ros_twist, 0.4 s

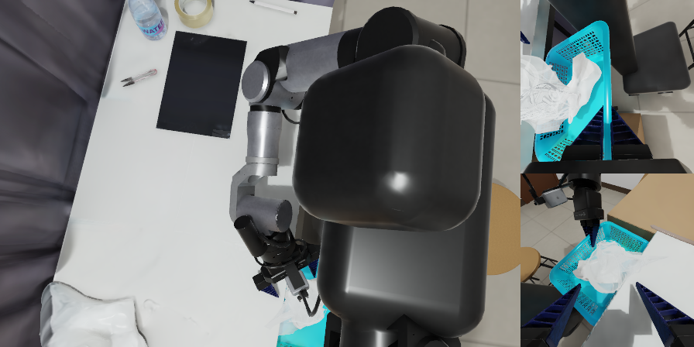R 69 179 30, -44 58 -68, 81 59 -2, 103. L -74 271 -59, 32 -57 -75, -90 5 -43, 12. Camera 173 74 1059, 2 -16 -99, -99 -14 0

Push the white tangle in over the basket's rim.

right_twist: {linear: {x: 0.109, y: -0.101, z: 0.069}, angular: {x: 0.00, y: 0.00, z: 0.00}}
right_gripper: {position: 0.103}
left_twist: {linear: {x: 0.000, y: 0.000, z: 0.000}, angular: {x: 0.00, y: 0.00, z: 0.00}}
left_gripper: {position: 0.000}
